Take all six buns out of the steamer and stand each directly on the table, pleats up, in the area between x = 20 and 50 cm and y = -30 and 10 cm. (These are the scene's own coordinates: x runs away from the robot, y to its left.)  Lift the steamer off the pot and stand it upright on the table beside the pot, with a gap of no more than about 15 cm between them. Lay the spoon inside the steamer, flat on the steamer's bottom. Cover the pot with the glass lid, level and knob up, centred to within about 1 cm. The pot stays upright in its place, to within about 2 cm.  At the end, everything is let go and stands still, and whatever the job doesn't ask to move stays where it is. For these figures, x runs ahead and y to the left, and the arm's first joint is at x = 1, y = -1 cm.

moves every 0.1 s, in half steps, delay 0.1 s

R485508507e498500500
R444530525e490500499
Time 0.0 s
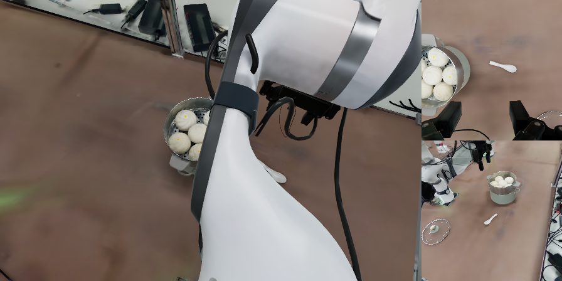C568 R539621318499600500592501461064e493569210

R382562547e480498498
R316596563e470498498
R262620561e464496493
R316592537e473496490
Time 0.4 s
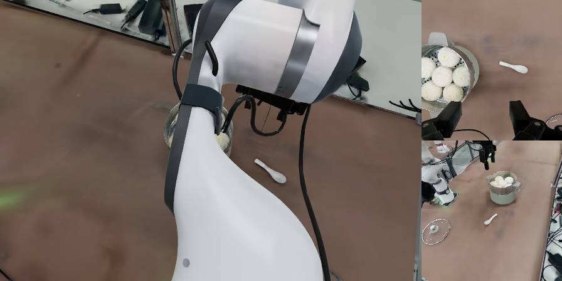C568 R523630325499600500592501462064e491569210

R316594515e475496482
R328586496e478494476
R333584484e480494474
R363564477502504498500e486494473
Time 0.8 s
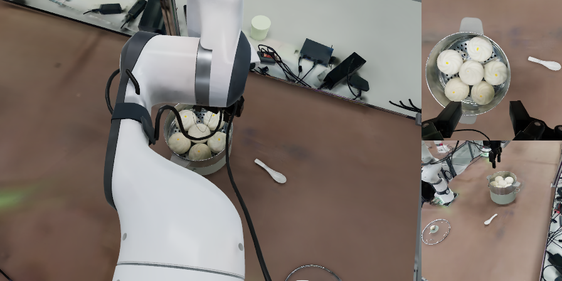C568 R493646330499600499593500462064e486569211

R420534473e494494471
R474504478
R509488485
R519484488506504500500
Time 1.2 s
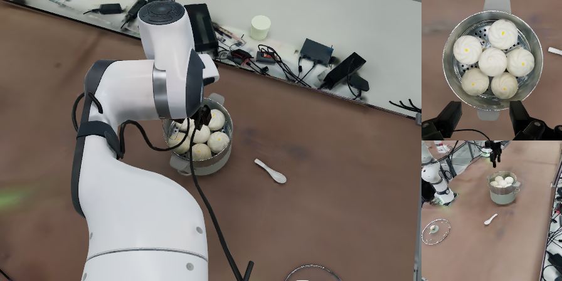C568 R477654328500600498593500462064e484569211

R515486489
R507490489
R501492490
R499494492
